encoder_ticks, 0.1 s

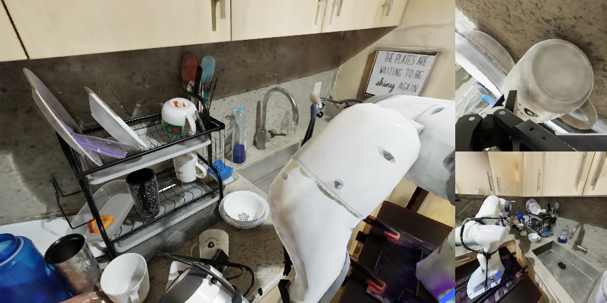R joints 50 53 5 -85 -57 97 97, 506 368 56, 44 -73 -53, 40 69 -61, 87. Camera 221 601 633, 57 -64 -52, -76 -65 -2
2619,2654,2110,1083,1403,3153,3148,87

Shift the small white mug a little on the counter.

2570,2553,2147,980,1454,3245,3184,88
